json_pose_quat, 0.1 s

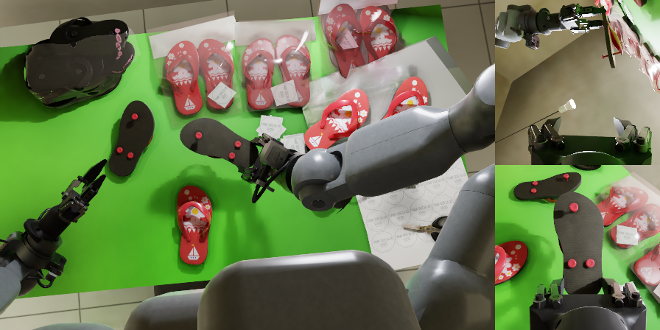R 347 -20 70, 32 39 -86, 84 -53 8, 57. L 329 263 161, 61 -75 26, 53 14 -84, 81. Camera 114 0 1339, 16 -2 -99, -10 -100 0
{"right": {"position": [0.347, -0.020, 0.070], "rotation": [0.093, -0.841, -0.474, -0.245], "gripper": 0.057}, "left": {"position": [0.329, 0.263, 0.161], "rotation": [0.448, -0.049, 0.607, -0.655], "gripper": 0.081}}

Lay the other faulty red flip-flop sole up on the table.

{"right": {"position": [0.338, -0.021, 0.055], "rotation": [0.084, -0.840, -0.478, -0.242], "gripper": 0.044}, "left": {"position": [0.328, 0.264, 0.160], "rotation": [0.448, -0.049, 0.608, -0.654], "gripper": 0.082}}
